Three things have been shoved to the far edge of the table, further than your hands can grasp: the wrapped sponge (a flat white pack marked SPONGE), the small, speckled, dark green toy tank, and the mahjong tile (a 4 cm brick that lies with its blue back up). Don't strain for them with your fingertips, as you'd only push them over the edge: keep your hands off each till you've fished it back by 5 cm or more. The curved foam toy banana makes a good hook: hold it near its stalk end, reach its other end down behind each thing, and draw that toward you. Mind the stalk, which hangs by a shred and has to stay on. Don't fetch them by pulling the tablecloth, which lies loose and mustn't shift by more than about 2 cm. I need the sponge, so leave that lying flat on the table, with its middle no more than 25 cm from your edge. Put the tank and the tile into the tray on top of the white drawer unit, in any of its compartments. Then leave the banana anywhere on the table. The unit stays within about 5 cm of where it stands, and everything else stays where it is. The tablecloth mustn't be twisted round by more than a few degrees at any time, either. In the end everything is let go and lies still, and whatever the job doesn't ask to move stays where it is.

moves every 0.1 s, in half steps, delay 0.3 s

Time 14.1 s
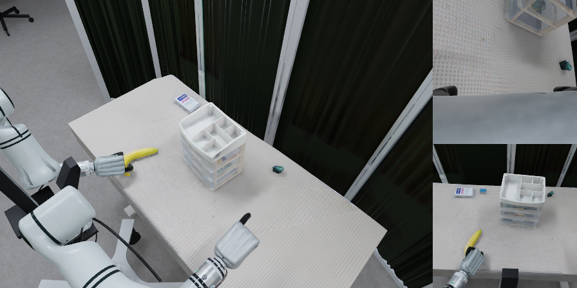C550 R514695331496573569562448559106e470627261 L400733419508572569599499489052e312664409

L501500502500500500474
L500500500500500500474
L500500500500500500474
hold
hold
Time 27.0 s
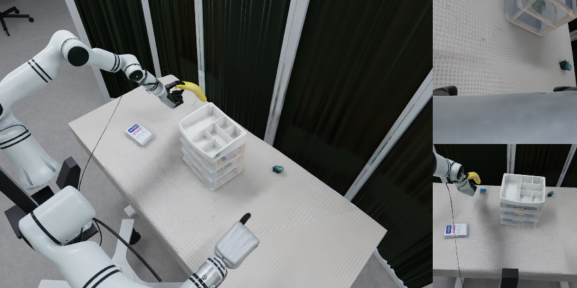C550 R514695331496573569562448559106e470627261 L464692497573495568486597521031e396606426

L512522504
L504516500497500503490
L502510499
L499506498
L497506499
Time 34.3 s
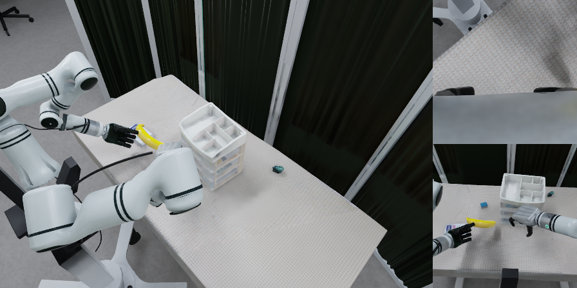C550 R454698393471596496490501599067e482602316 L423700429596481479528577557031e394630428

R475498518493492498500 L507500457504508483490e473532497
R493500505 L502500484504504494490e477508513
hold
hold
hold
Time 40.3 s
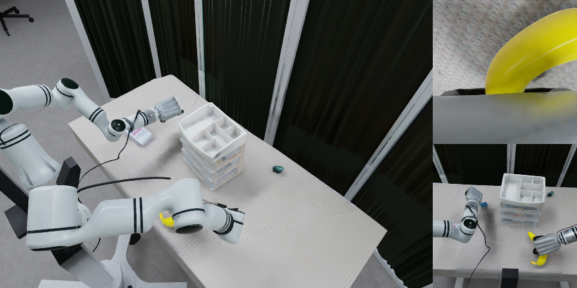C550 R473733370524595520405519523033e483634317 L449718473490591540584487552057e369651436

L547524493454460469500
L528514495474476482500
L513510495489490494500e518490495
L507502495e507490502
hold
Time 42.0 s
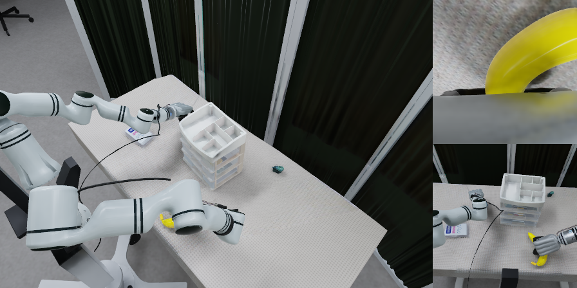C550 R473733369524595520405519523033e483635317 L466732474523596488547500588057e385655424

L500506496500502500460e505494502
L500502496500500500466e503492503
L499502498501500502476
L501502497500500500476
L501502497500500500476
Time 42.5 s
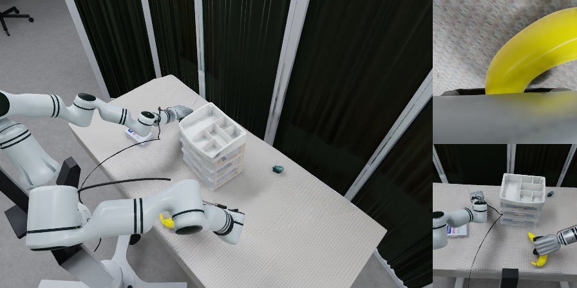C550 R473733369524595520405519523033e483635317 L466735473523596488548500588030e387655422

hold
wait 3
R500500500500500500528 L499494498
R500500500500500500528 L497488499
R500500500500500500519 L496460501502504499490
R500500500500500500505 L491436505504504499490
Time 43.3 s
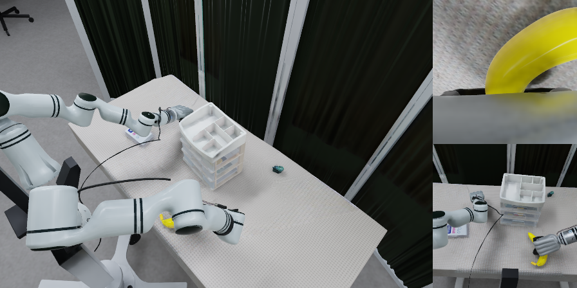C550 R473733369524595520405519523033e483635317 L466735473523597488548500588030e387655422

R500496500 L504410499509516495490
R500490500 L515396488512526493490
R500474500 L519382484516532492490
R500460500 L521374483517534489490e456434553
R497464499506508493500 L520372486519534488490e458426546
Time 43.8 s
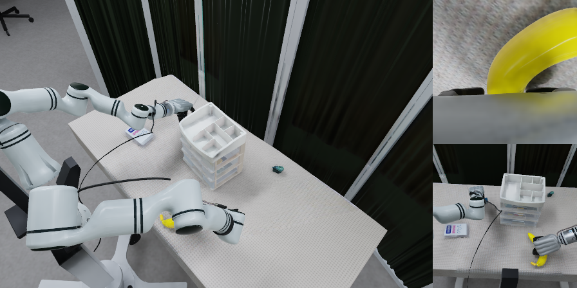C550 R473733369523595520405519523048e483633317 L467721470524596489556496583030e379649432

R495476498509516490500 L518374485520534490490
R493490492511526489505 L520376479520536490490
R492498490516534485505 L523374476519536488490
R486502482515540483505 L533388459519540488490
R488502479515544483500 L543402445520544490490
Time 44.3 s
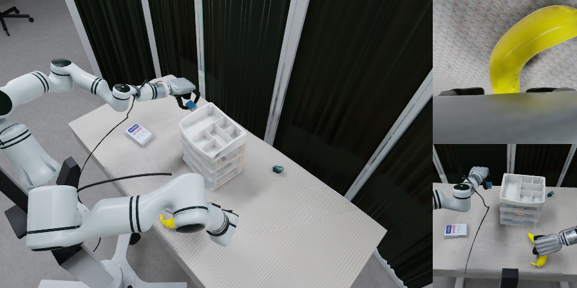C550 R471726368527594522406521528048e485623314 L472692465529596495575481563030e370635443

R487504477516546485505 L556444423521548492490
R485504473518546485500 L566476410521550494490
R480504471518546486500 L560516412516542498490e536522488
R480504469519548488500 L553532426513534499490e539534485
R480500469522548489505 L528544461509518501490
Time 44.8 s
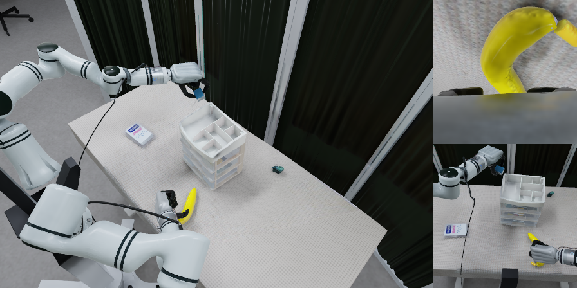C550 R467724366554580526427529562051e480631283 L484667450537593499591464521030e365624446

R478498470522548489505 L511540485504506500490
R481494473522546485500 L503538501
R478496472522544485500 L501538502
R486496480516530487500 L499536503
R492494490510516494500 L500534504
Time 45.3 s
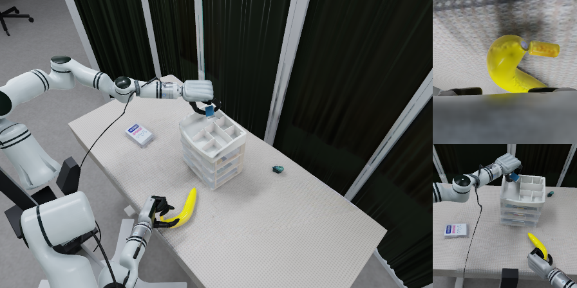C550 R461724359574566514462524589053e444656255 L493676437537593499593463500030e371633442

R500494496505508496500 L500524504
L499514503
L500502504
hold
L500498504
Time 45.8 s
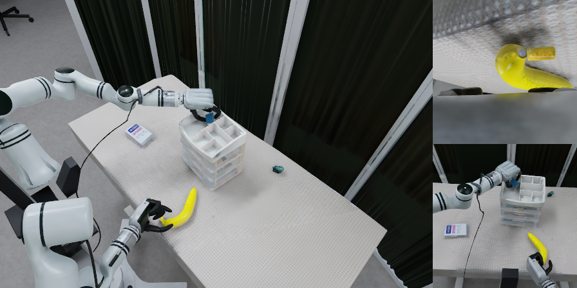C550 R459723355581559506480516597053e427663256 L493684437537593499593463499030e371642440

L500498504
L500498504
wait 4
L500500500500500500517
L500500500500500500517
L500500500500500500512
hold
hold
hold
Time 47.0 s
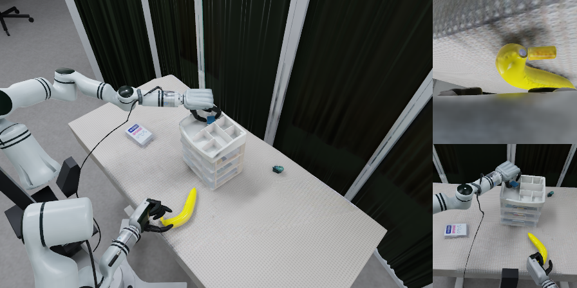C550 R459723355581558506481516597053e426663256 L493684437537593499593463500034e371643440

L500494500
L500486500
L499462498
L500444496
L494436500
L484442504499498503500
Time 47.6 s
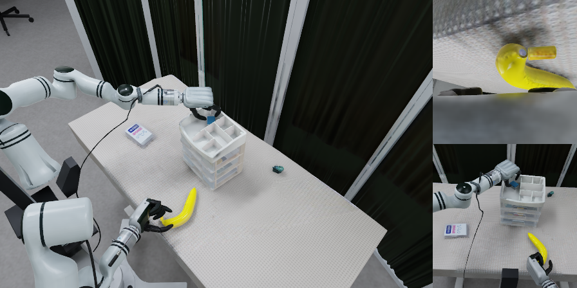C550 R459723355581558506481516597053e426663256 L492682438537593499593463500034e370640441

L447464514497490510500
L415484524498484516500
L393506535497482520500
L386514538497480520500
L383520535497478520500e447422495
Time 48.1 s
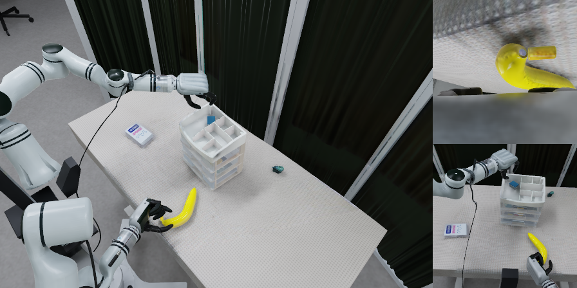C550 R459723355581558506481516597053e426663256 L485669440533594499594467504034e367621445

L385520534497480520500e451424489
L385520536500480522500
L385520536497478520500
L388520531496480519500
L390520532496480519500
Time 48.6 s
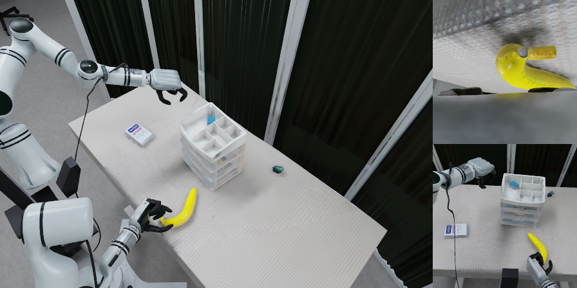C550 R459723355581558506481516597053e426663256 L456672449516599501596485522034e353602445

L423514521497486514500
L456508513498492507500
L482504503
L493502498
hold
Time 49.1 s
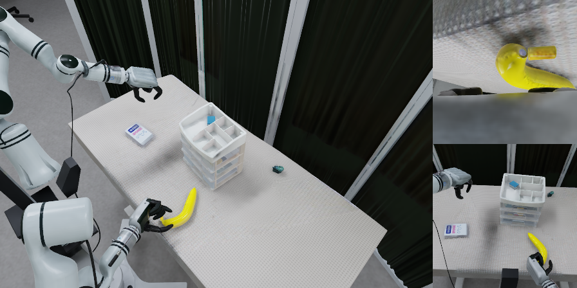C550 R459723355581558506481516597053e426663256 L432677456501600500593499537035e343591440

hold
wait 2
R500506500
R500514500
R501526502
R501534504500496500500
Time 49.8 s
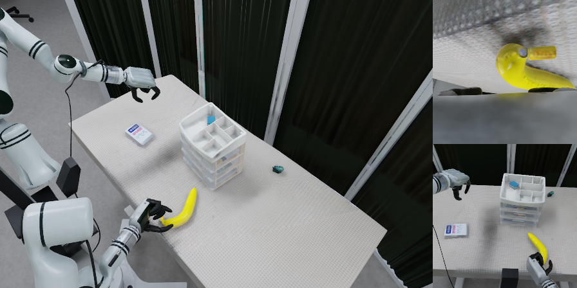C550 R459723355581558506481516597053e426663256 L430677456500600500593500538035e341590440

R500534504
R500530504
R500520504
R500512504
R500504504502500499460
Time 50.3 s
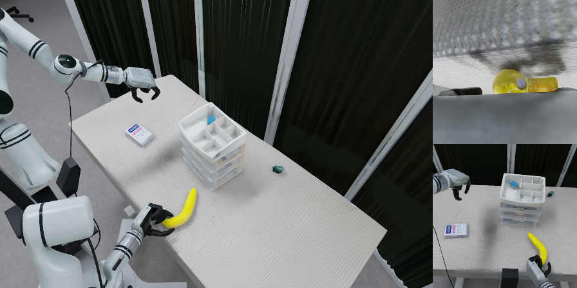C550 R459731355581559506480517596053e428666260 L430677456500600500593500538035e341590440

R499500503503500501460
R501498502501500502469
R501498502500500500474
R500500500500500500474
R502500499500500500474
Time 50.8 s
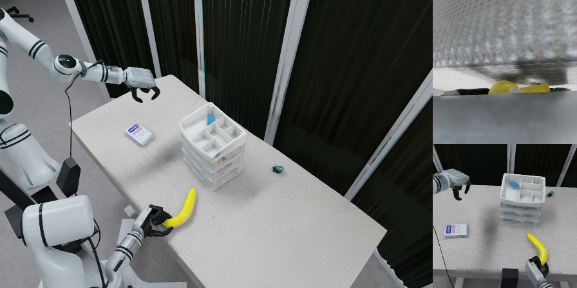C550 R459734355581559507480516597030e429668262 L430677456500600500593500538035e341590440

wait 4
R500494500
R500490500
R505472492495500498490
R511456483492500495490
R537452462476500488490
R559456443460498479490
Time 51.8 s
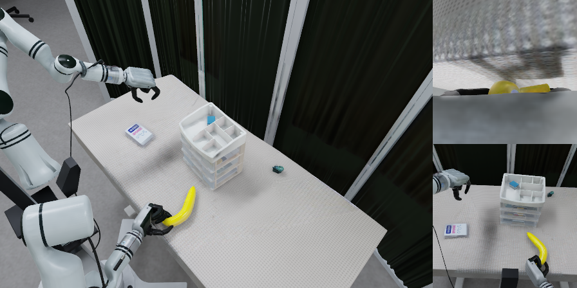C550 R459731355581558507480516597030e428667260 L430677456500600500593500538035e341590440

R586460450451494474490
R597462469446490472490
R604462498451486472490
R610464517450482470490
R615460537452478465490
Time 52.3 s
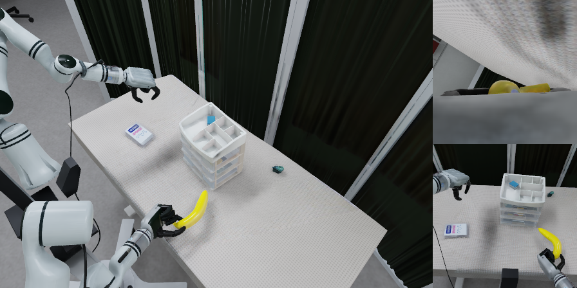C550 R474717347591540496482548586030e421657252 L430677456500600500593500538035e341590440

R605462556457476467490
R595460573463474471490
R594460577466474473490e688486541
R592460582466474474490e685458546
R592454587467472470490
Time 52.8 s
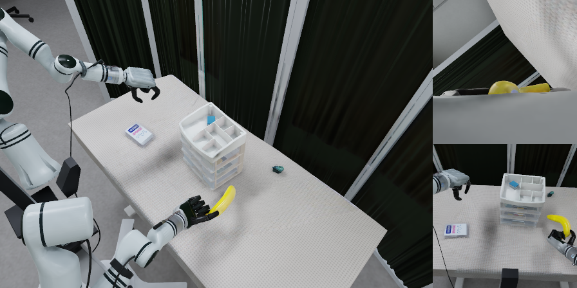C550 R501708356599514502487581557030e426671268 L430677456500600500593500538035e341590440

R586456589470474473490
R583460588469476476490
R582462588469478476490e601414589
R582464588469478476490e584408594
R575470582469478476490
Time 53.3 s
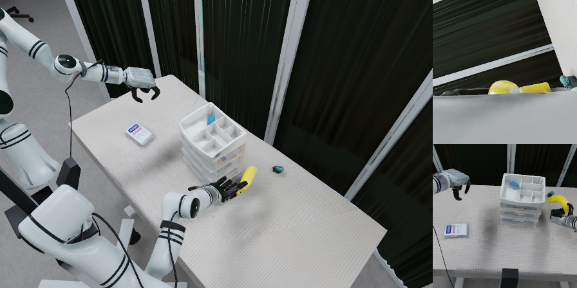C550 R523699375598496522497595531030e463664281 L430677456500600500593500538035e341590440

R568476576471480479490
R557490564468482484490
R551494553472486487490
R537500541476490492490
R528504534477492496490e485462583
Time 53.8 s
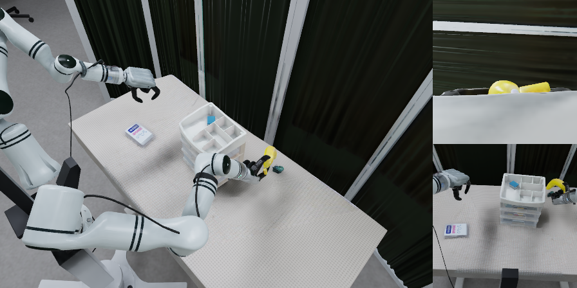C550 R546692397588485546516599500030e481644308 L430677456500600500593500538035e341590440

R519508527480492497490e480468576
R515504522486494497490
R508504514491498499490
R504502509
R498502507
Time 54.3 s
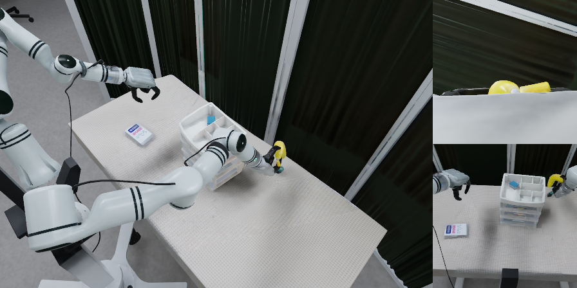C550 R555692405582491556524595480030e479634330 L430677456500600500593500538035e341590440

hold
hold
hold
hold
hold
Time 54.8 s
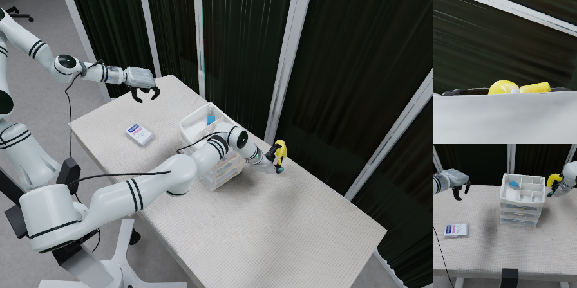C550 R556692407582492557524594478030e476633336 L430677456500600500593500538035e341590440

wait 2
R501506497
R503510497500502500490
R504522494502504499490
R501528497
R499534496504500499490
R500534494
R499522486498500501490
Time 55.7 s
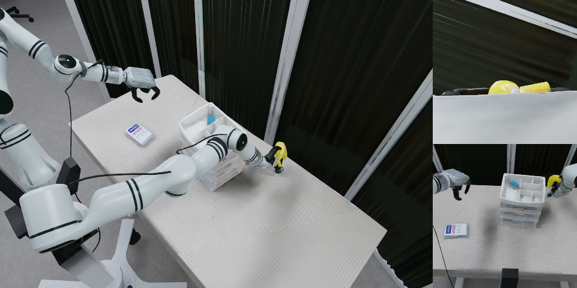C550 R556696407583492556524595479030e475634336 L430677456500600500593500538035e341590440

R498508479493502505490
R500496468489504511490
R497490465490506513490
R493486466491506514490
R493490464491504514490
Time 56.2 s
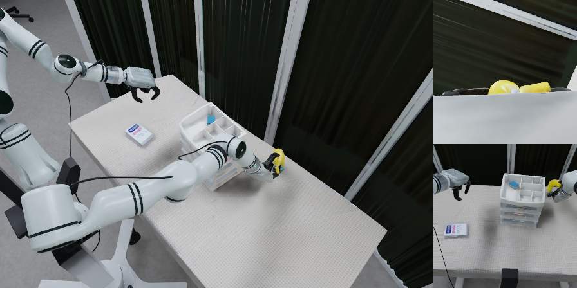C550 R556702403583495555522595476030e476637335 L430677456500600500593500538035e341590440

R496490474493504509490
R495492487496502506490
R496496495
hold
hold
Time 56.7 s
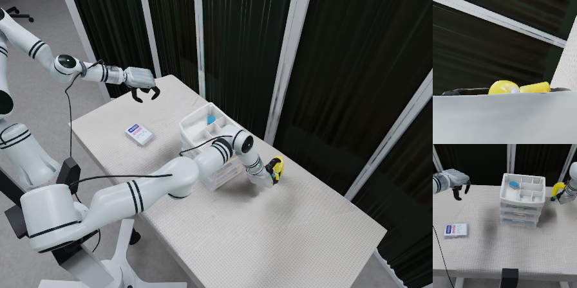C550 R554699395585508552511594468030e477632334 L430677456500600500593500538035e341590440

hold
R499496496499500503490
R495496491498502505490
R489494483495502508490
R482492477492502512490
R480492476495502508490
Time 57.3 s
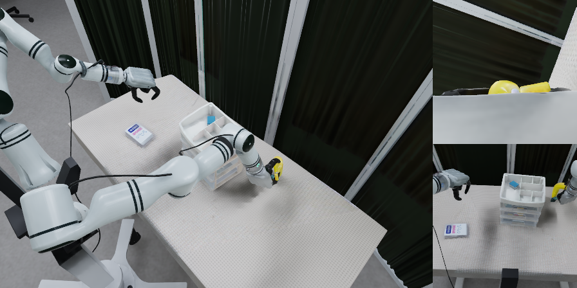C550 R554699394585510551509594467030e478631334 L430677456500600500593500538035e341590440

R478494476498502505490e524502452
R485502473
R494502479
R499500492
R502500495
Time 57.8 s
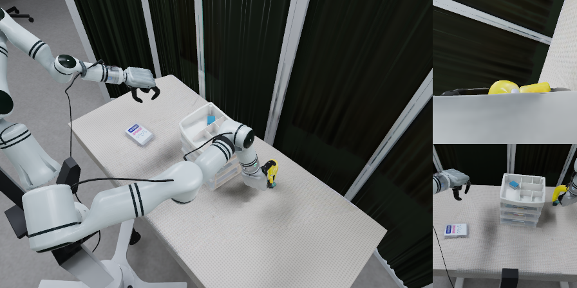C550 R548697389585518550502593464030e480630329 L430677456500600500593500538035e341590440

R503500497
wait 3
R501500491
R499500486499502498490
R495502472499504498490
R492502462500506500490
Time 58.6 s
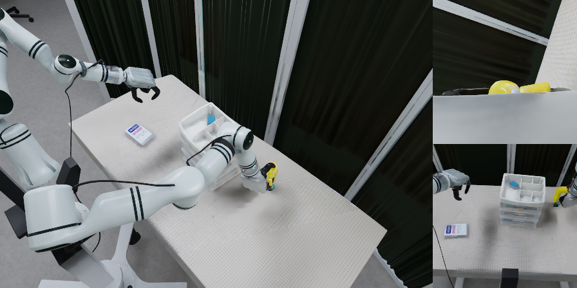C550 R548698388585518549502593463030e482630325 L430677456500600500593500538035e341590440

R492502456498506501490
R488502458
R487502460500504500490
R488502458500506500490
R490500469
